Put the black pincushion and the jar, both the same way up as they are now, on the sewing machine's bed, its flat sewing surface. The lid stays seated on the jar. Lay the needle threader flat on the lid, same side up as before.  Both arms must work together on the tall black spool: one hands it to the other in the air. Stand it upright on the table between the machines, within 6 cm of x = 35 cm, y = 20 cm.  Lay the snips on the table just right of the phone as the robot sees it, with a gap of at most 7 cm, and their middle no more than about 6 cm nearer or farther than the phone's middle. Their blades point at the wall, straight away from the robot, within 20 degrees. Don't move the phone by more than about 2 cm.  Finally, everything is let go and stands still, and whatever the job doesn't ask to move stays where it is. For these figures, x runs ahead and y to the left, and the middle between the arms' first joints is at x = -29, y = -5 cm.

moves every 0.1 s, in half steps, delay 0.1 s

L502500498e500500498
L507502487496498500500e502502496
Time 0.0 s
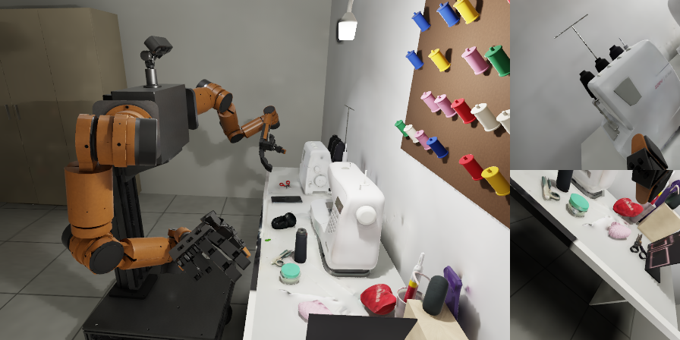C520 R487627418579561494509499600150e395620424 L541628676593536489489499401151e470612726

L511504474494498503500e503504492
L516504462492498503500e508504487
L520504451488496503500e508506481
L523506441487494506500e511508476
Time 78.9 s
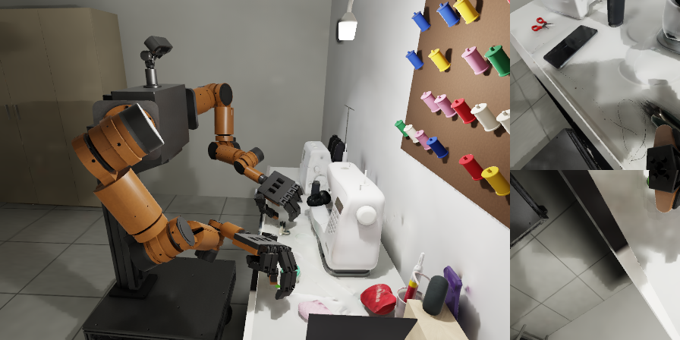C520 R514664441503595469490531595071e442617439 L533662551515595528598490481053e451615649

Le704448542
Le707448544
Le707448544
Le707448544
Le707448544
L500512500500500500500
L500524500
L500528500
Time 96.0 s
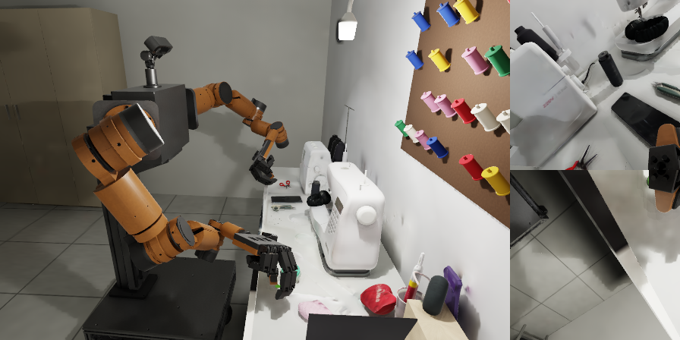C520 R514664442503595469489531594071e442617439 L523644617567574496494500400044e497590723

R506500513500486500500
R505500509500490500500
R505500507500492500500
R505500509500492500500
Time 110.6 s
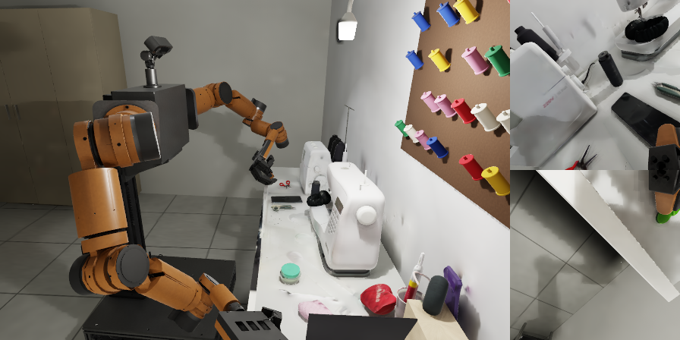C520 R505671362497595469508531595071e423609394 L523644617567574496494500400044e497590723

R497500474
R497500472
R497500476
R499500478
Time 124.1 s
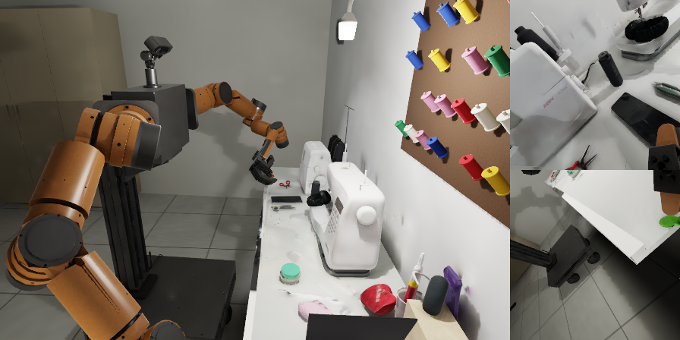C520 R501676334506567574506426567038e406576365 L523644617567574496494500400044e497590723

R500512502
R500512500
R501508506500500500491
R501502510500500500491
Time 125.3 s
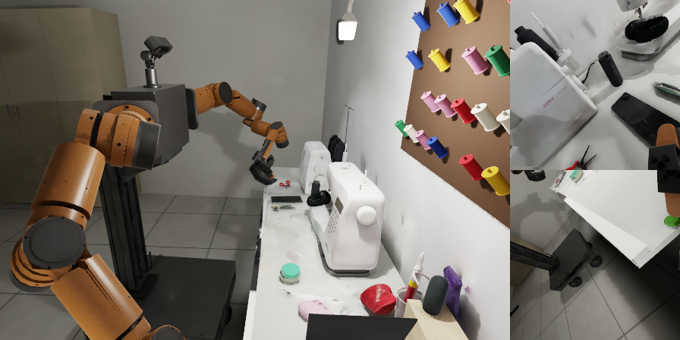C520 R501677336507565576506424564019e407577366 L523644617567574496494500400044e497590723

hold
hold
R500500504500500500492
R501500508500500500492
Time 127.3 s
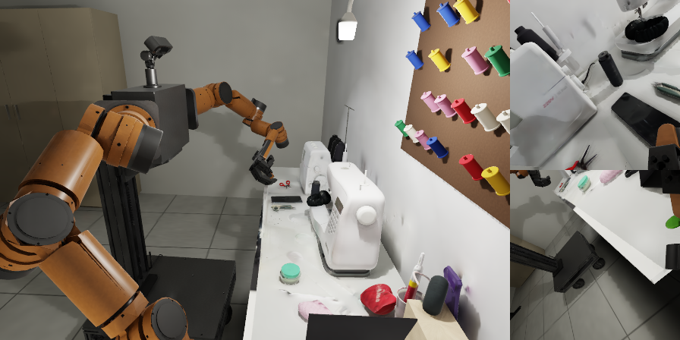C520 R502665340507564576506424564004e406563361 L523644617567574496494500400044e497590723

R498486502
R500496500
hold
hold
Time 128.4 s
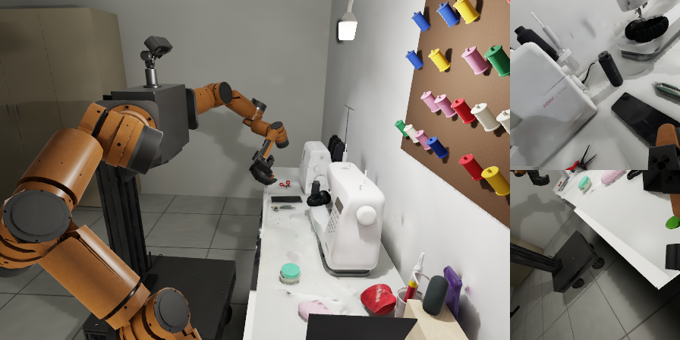C520 R503663342507567574506425566004e405563361 L523644617567574496494500400044e497590723

R517512542492500499500e493546513
R518510548490502501500e494552517
R518506552490504501500e496558521
R515498559492504501500e499560524
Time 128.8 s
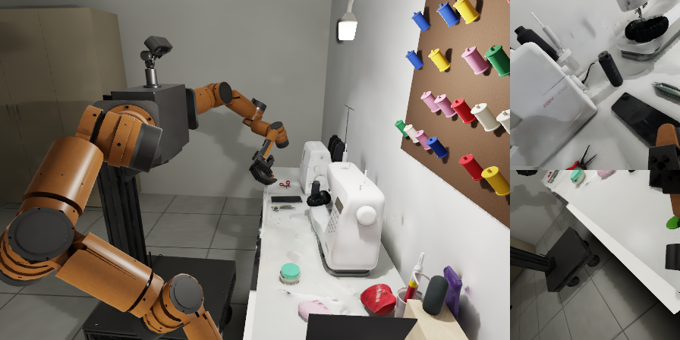C520 R506666351507573568507431572004e404573365 L523644617567574496494500400044e497590723

R512492563492504503500e501562528
R508486564495506505500e506564532
R502482566497506506500e508562535
R496476567497506506500e510562537
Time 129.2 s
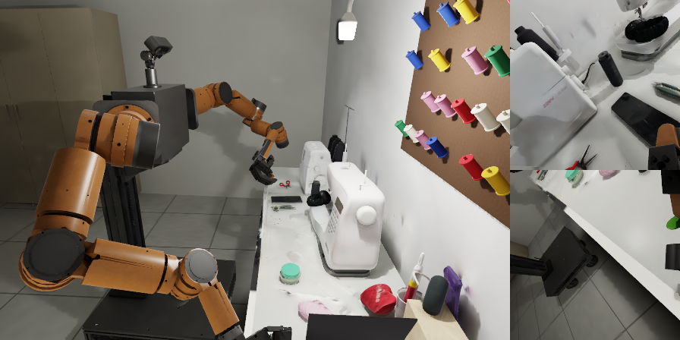C520 R507663364507577563513437576004e404586371 L523644617567574496494500400044e497590723

R490474566499506506500e513558539
R481472563501506510500e515554541
R477472561501504510500e519550540
R475474557503504510500e519544538
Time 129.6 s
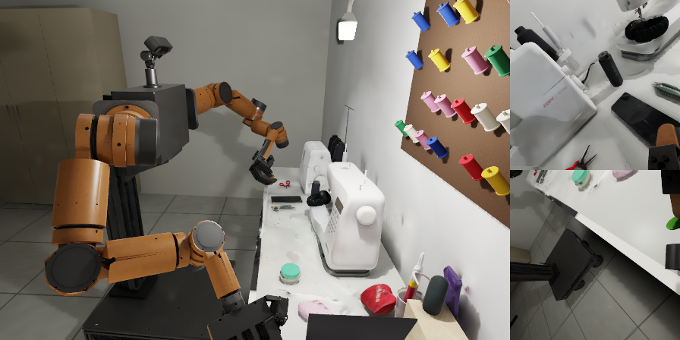C520 R504658377504579561520439577004e407598379 L523644617567574496494500400044e497590723

R474476549505504509500e518538536
R475478543505504507500e516532532
R476484537505502507500e513524527
R481488528505500505500e510518519
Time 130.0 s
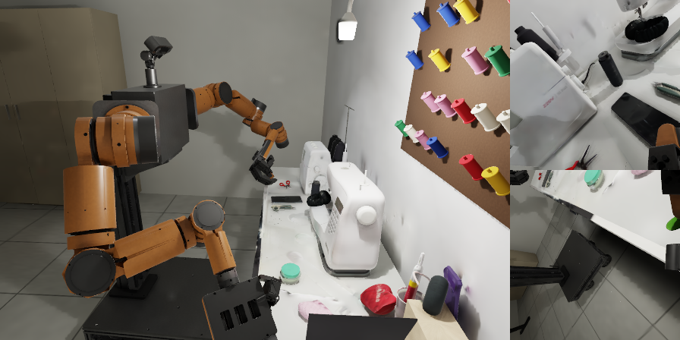C520 R498653386501578563527439575004e410605386 L523644617567574496494500400044e497590723

R490494517e505510511
R495500507e502504504
hold
hold
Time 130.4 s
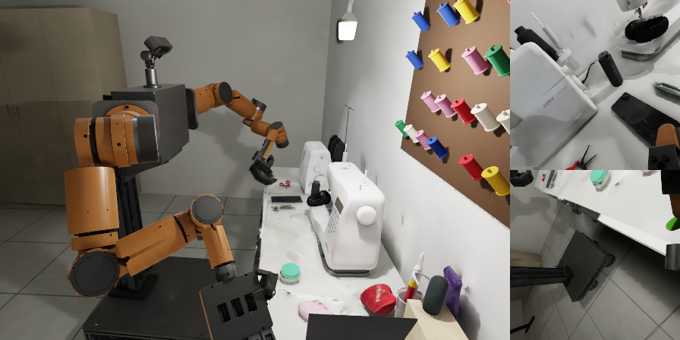C520 R496651389500577564528438574004e411608388 L523644617567574496494500400044e497590723

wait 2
R511506521500492504500e515506506
R539522576499468506500e541518525
R574532642495440505500e568530550
R598528692490418503500e593532571
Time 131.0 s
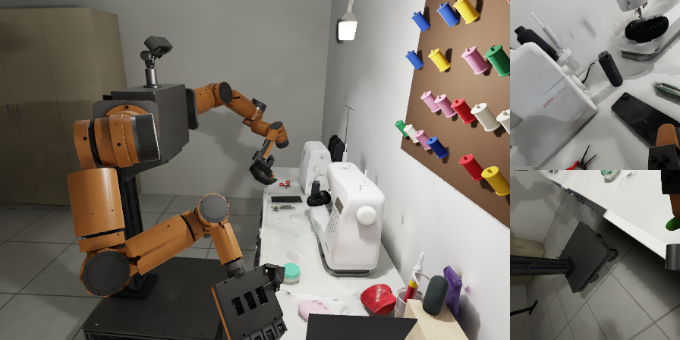C520 R502655401485577562516440579004e418610392 L523644617567574496494500400044e497590723

R607510719482406498500e609524586
R605486719474408489500e609510590
R595470702470414483500e601498587
R571462657472434483500e579490571
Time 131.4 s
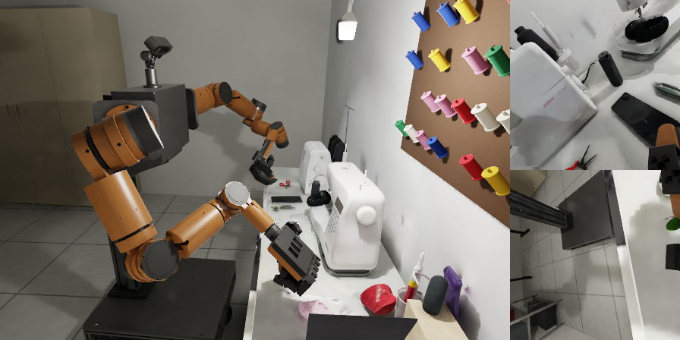C520 R524656446456586525457455579004e438614409 L523644617567574496494500400044e497590723

R542472598480460488500e550490546
R516488536493486495500e518496518
R503496506
hold
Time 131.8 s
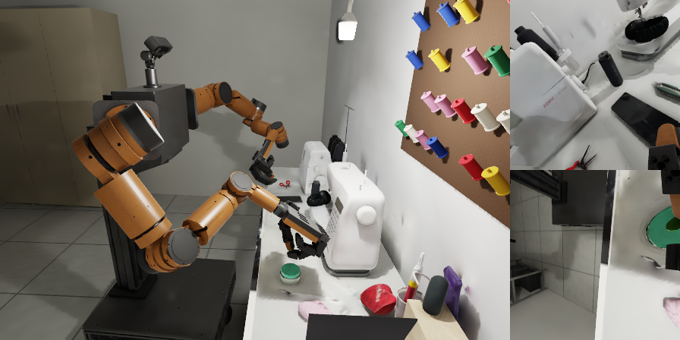C520 R531651463459591504436467570004e448613417 L523644617567574496494500400044e497590723

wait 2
R502512500
R502524500
R500528500
R502528500
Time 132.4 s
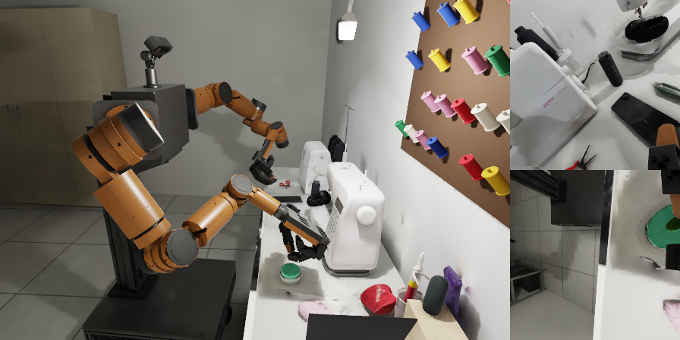C520 R532654463459591505436467569004e447613417 L523644617567574496494500400044e497590723

R502522500
R500520500
R500526500
R502528500
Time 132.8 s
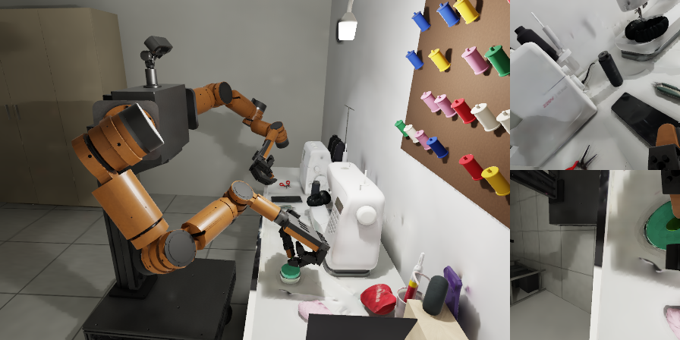C520 R532659463459591505436467569004e445614417 L523644617567574496494500400044e497590723

R502520500
R500512498
R500510498
R500510500
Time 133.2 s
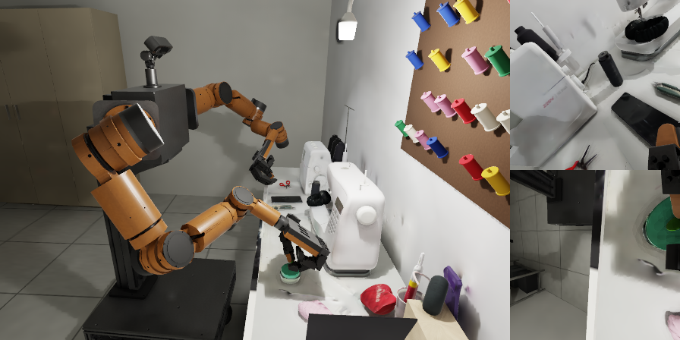C520 R533663463459591505436467569004e444614417 L523644617567574496494500400044e497590723

R500508500
R500504500500500502507
R500500500500500502507
hold
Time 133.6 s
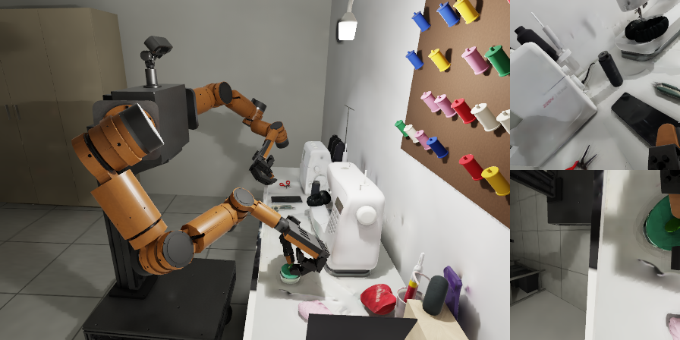C520 R532665463458591504436467569010e444614417 L523644617567574496494500400044e497590723

hold
hold
hold
R500496500500500500506
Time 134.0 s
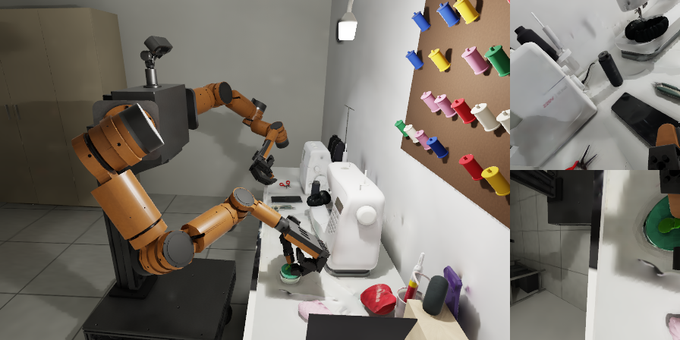C520 R533664463458591504436467569011e444614417 L523644617567574496494500400044e497590723

R500492500500500500506
R500490500500500500508
R500488500500500500506
R500486500500500500509
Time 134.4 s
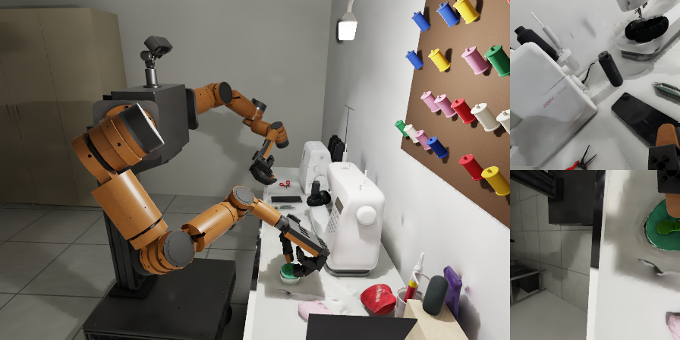C520 R532663463458591504436467569024e445614417 L523644617567574496494500400044e497590723

R500486500500500500506
R500488500500500498508
R500488500500500498506
R500488500500500500510
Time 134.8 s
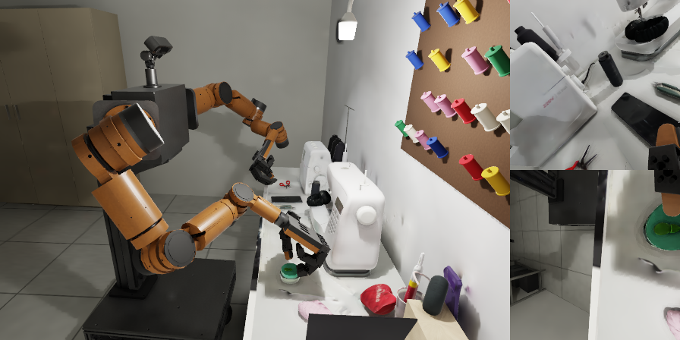C520 R532660463458591504436467569038e445614417 L523644617567574496494500400044e497590723

R502488500500500500507
R500482500500500500521
R498476500500500500519
R500472502500500500506
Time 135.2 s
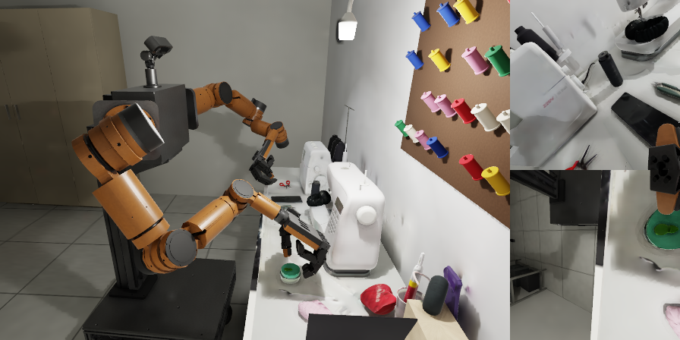C520 R532657463458591504436467570063e446613417 L523644617567574496494500400044e497590723

R500472502
R500482500
R498482500502500500522
R496474500500500500522
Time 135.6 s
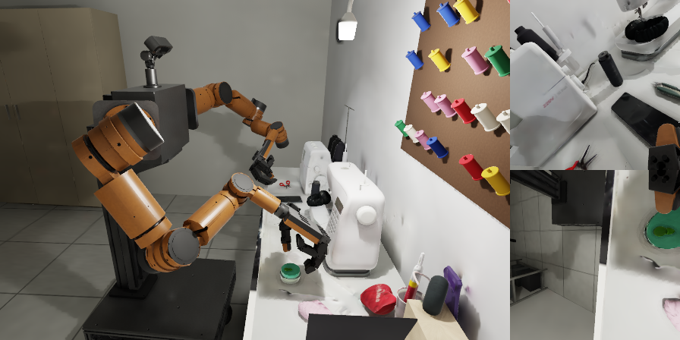C520 R532652463458591504436467569074e448613418 L523644617567574496494500400044e497590723

R498472500500500500507
R498482502
R500494500
hold
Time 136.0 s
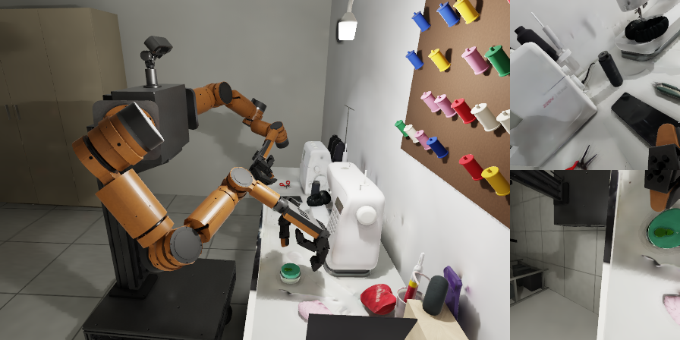C520 R531647463458591505436467569089e450612418 L523644617567574496494500400044e497590723

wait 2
R499506506496496500500e502498504
R492520517482488502500e510496513
R485534530466478502500e519494526
R482540536452470500500e524492535
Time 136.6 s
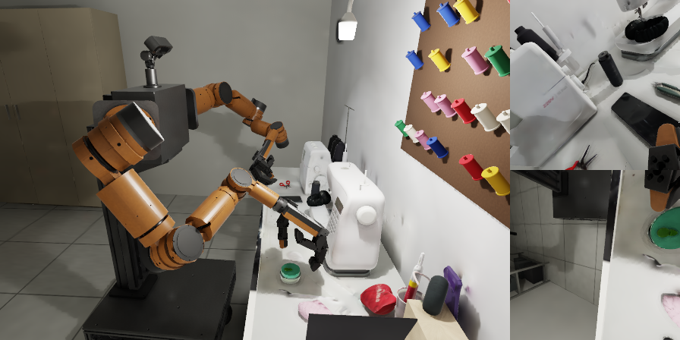C520 R530650466457590492432473568089e451612420 L523644617567574496494500400044e497590723

R484538534443466495500e527490543
R489528529441466491500e526488545
R495518523442468489500e524488546
R502506518446470488500e519490540
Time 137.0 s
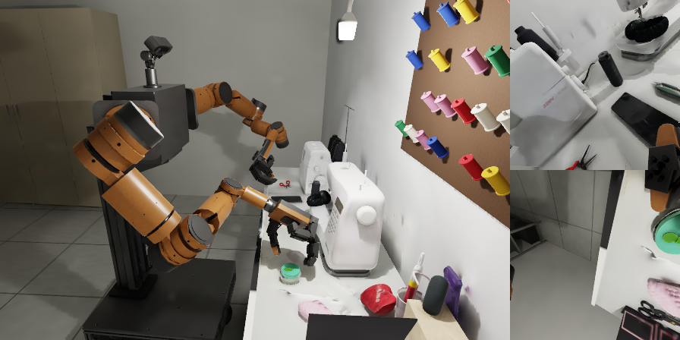C520 R527658472469578446416504554089e456609429 L523644617567574496494500400044e497590723

R506498513458476489500e514492533
R505496509477488493500e508494519
R502498504492496497500e503498510
hold
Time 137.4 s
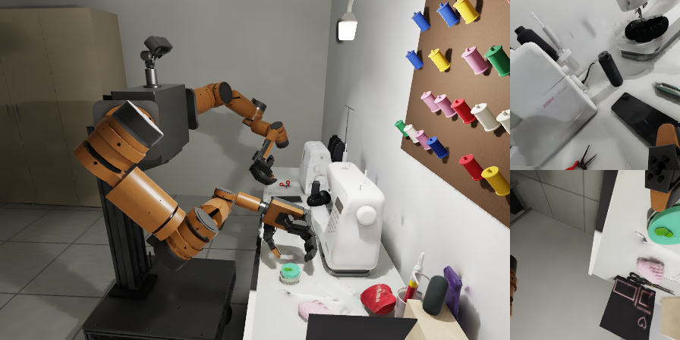C520 R528657474483563424410521538089e459608435 L523644617567574496494500400044e497590723

hold
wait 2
R497510492
R496518484
R496520480
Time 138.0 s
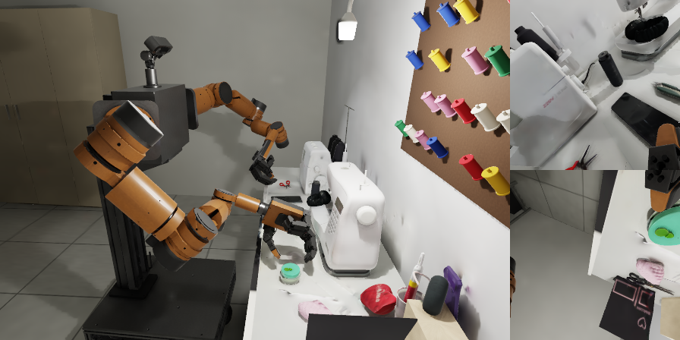C520 R528659473483563424410522538089e459608434 L523644617567574496494500400044e497590723

R494520481
R497512488
R496512486
R496516482
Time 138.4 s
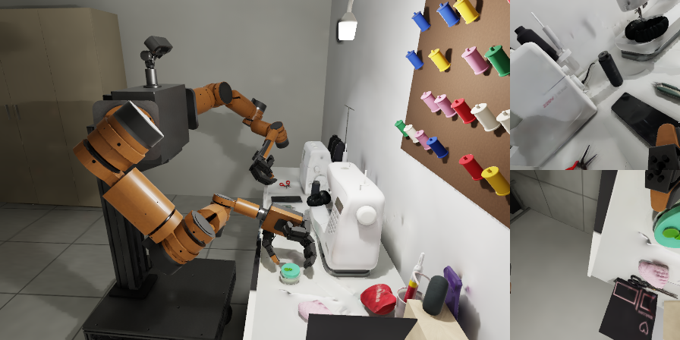C520 R527662470483563424410522538089e457609431 L523644617567574496494500400044e497590723

R496518480
R496514486
R497512488
R497510488
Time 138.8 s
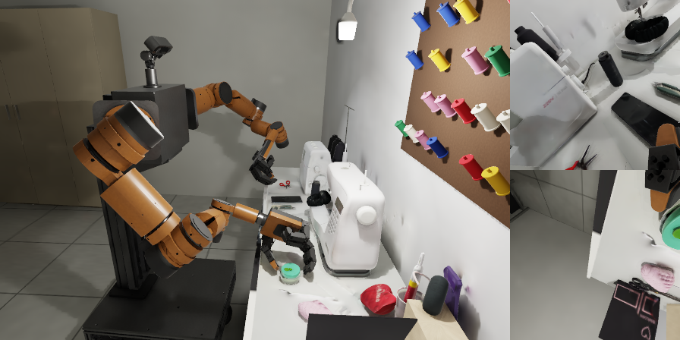C520 R526666467483563424410522538089e456610428 L523644617567574496494500400044e497590723

R496510486
R496510486
R499506492498500500489
R502500498498500500489
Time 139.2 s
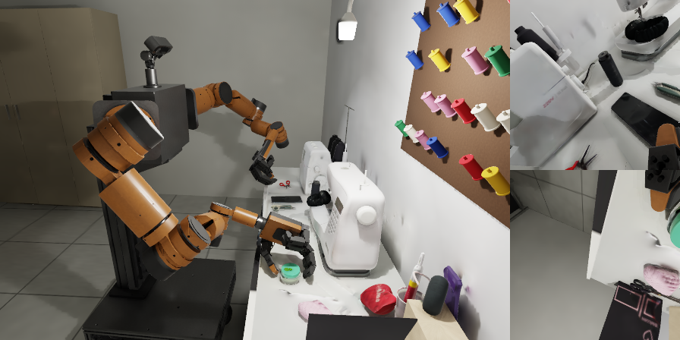C520 R526668464483563424410522538084e455610426 L523644617567574496494500400044e497590723

R502500500500500500492
R502500500500500500492
R502500500500500500491
R502500500500500500492
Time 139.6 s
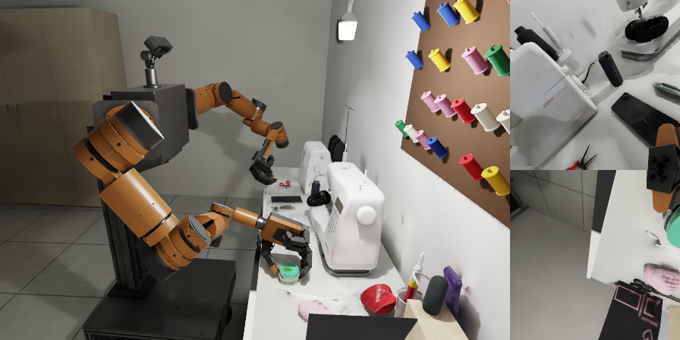C520 R526668464483562424410522538068e455610426 L523644617567574496494500400044e497590723

R502500500500500500491
R502500500500500500493
R502500500500500500489
R502500500500500500493
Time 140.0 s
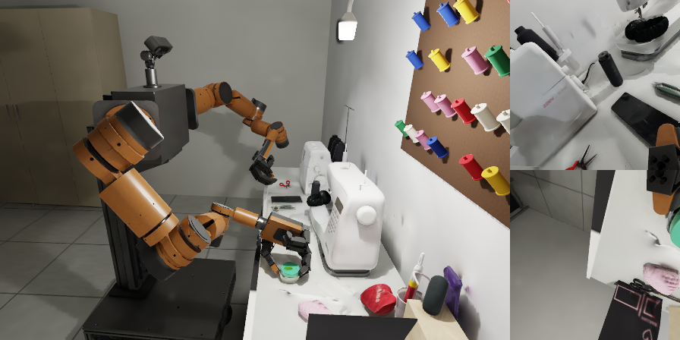C520 R526668464483562424410522538054e455610426 L523644617567574496494500400044e497590723

R502500500500500500495
hold
R502488500
R502478500
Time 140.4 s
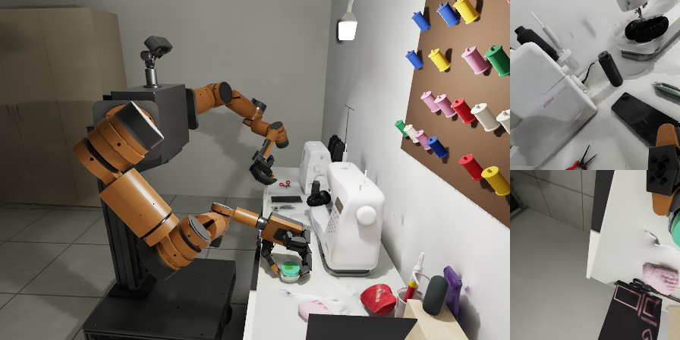C520 R526667464483562424410522538047e455610426 L523644617567574496494500400044e497590723

R500474500
R500474500
R500474500
R500482500
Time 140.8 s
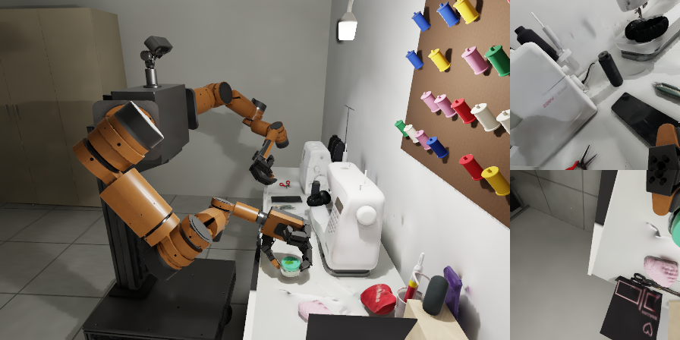C520 R526662464483562423410522538047e456609425 L523644617567574496494500400044e497590723

R502494500
hold
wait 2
R505498505502496500500e501498494
R516496516502484500500e504494481
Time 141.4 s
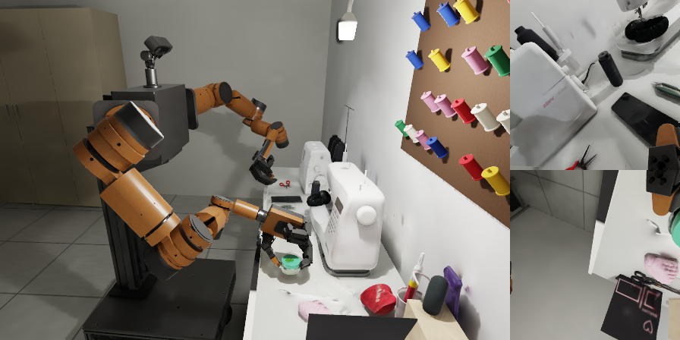C520 R527660464483562424410522537047e457608424 L523644617567574496494500400044e497590723

R528490529500470500500e506488467
R531486539500460498500e509480455
R526482545502454498500e510476446
R516480548500450500500e507472443
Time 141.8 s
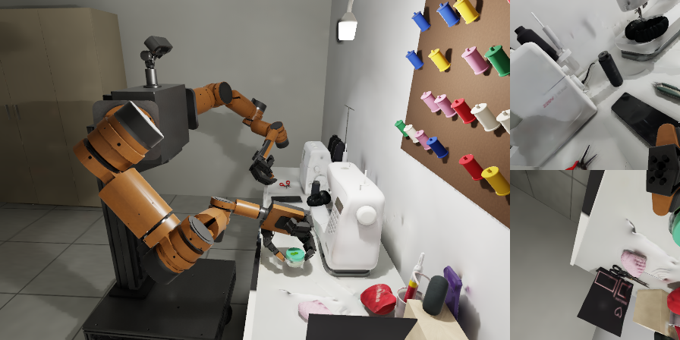C520 R532658472504563423403522513047e458605417 L523644617567574496494500400044e497590723

R504480548498452500500e506472447
R493482541496458500500e505474455
R490484531496466500500e502478466
R492490517498482500500e499486478
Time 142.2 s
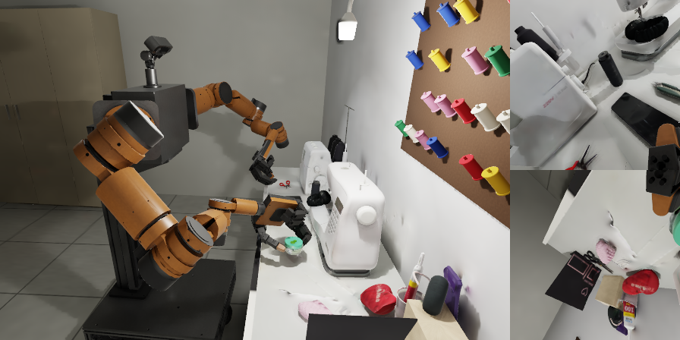C520 R532654482529562427404521479047e459600407 L523644617567574496494500400044e497590723

R497496504500494500500e499494492
hold
hold
hold
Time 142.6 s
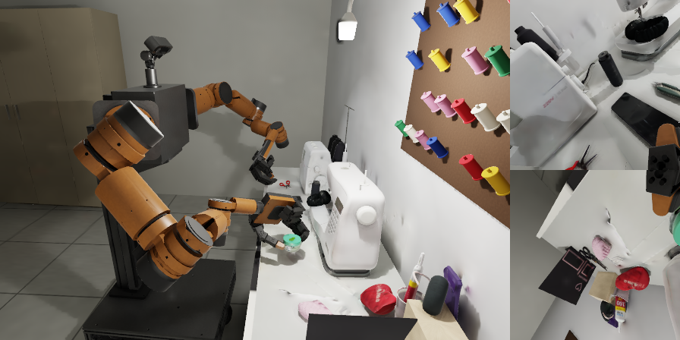C520 R531653484533562429406521474047e459598404 L523644617567574496494500400044e497590723

hold
R502500502e500500500
R507498509500494500500e500500500
R513496521500488498500e500498498
R519494526502486498500e502498500
R522492532502482500500e502498500
R524490535500480500500e502498500
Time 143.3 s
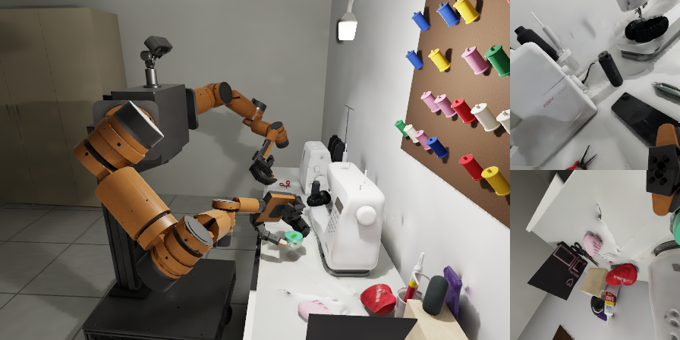C520 R534652489541562433409522465047e459598404 L523644617567574496494500400044e497590723

R525488537502476500500e504496500
R525486537502474500500e503496496
R522486532500474498500e504496498
R516488530500474500500e504498498
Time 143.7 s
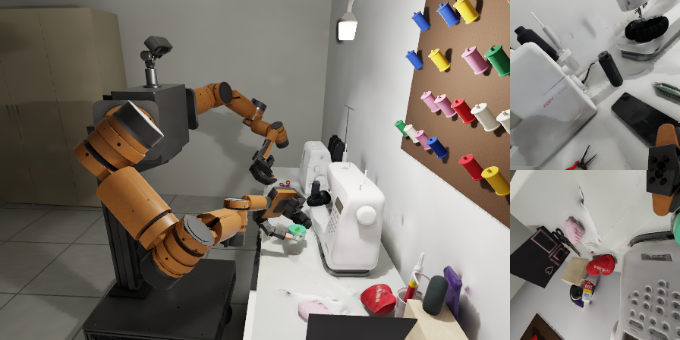C520 R539650497553563443418522448047e460597404 L523644617567574496494500400044e497590723

R515488524498474500500e502498500
R511488521500474500500e502498498
R504490518500476502500e502496498
R503492510500480502500e504496500
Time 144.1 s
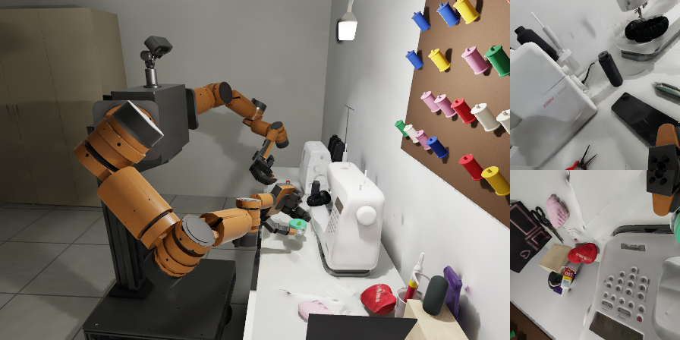C520 R541647503563563455430522432047e460597403 L523644617567574496494500400044e497590723

R503492506500482500500e500500500
R499496506500486502500e502500500
R498498504498490500500e502498502
R500498500500494500500e502500500
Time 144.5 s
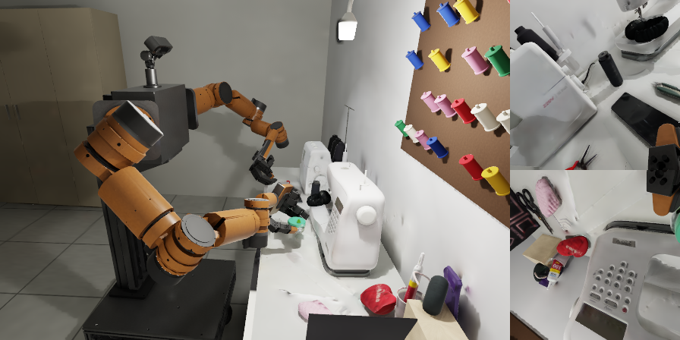C520 R541646504568563463439521424047e461596403 L523644617567574496494500400044e497590723

Re500500500
hold
hold
hold
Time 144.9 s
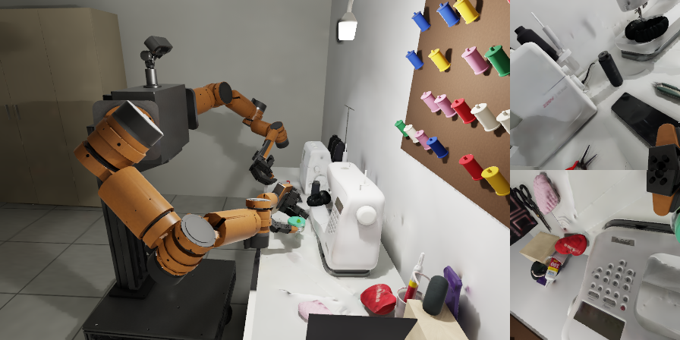C520 R541646504569563464440521423047e461596403 L523644617567574496494500400044e497590723

hold
hold
R509496511e507502511
R532488534502504498500e517510542
R554480562502508496500e527518575
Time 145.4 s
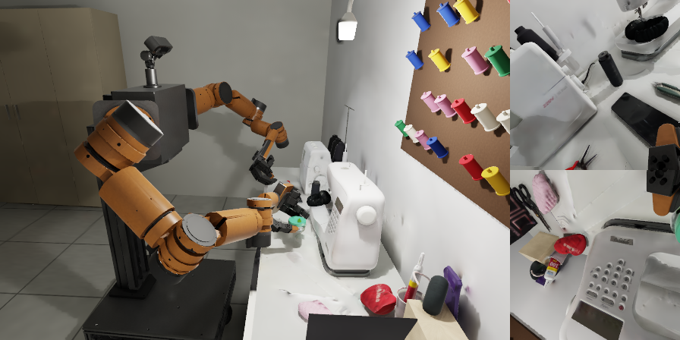C520 R543646506568563464440521423047e462597406 L523644617567574496494500400044e497590723

R556480582502510498500e530518599
R549486589502508500500e527512604
R532494579502506502500e519506590
R514498551502504502500e509502559
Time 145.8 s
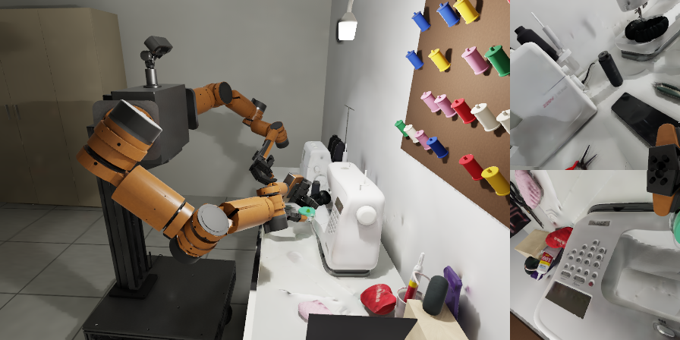C520 R554643522566563460435522428046e467600424 L523644617567574496494500400044e497590723

R504498520e503500522
R500498504
hold
hold
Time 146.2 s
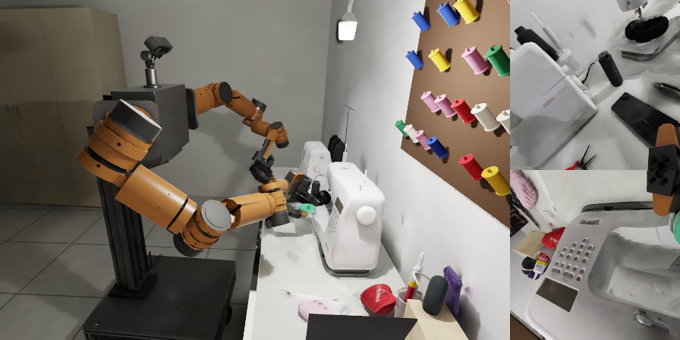C520 R555643526565564459434522428046e468600430 L523644617567574496494500400044e497590723

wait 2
R512504501498500498500
R524506499496502497500
R520504500498502496500
R522504499497500494500
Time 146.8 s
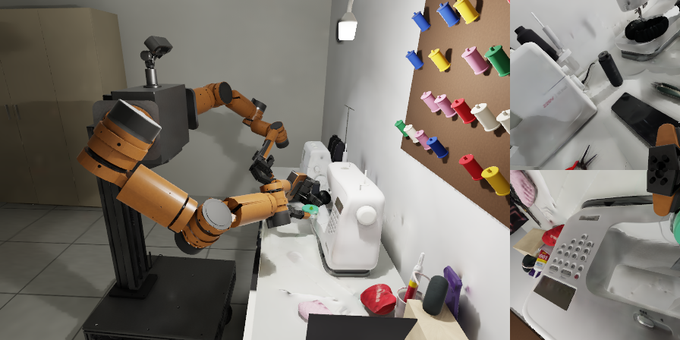C520 R558644526566562458434522428046e469600432 L523644617567574496494500400044e497590723

R524506499496500497500
R520504502
R520502502498500496500
R524504499497500494500
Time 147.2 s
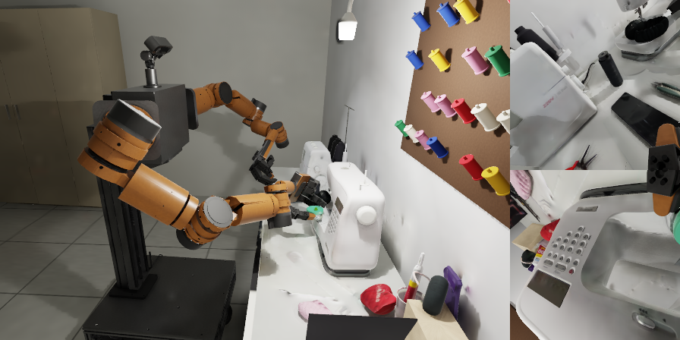C520 R563645526568558456434522428046e469600436 L523644617567574496494500400044e497590723

R518504500
R514504500500500498500
R516506500
R510506501
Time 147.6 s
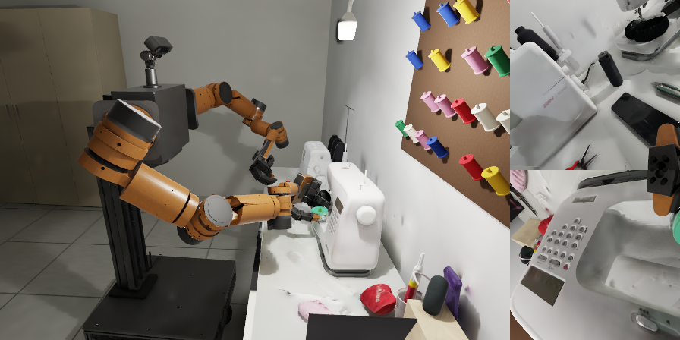C520 R567645526570556455435523427046e469600440 L523644617567574496494500400044e497590723

R506506501
R504506500
R500506500
R500504500498500500507
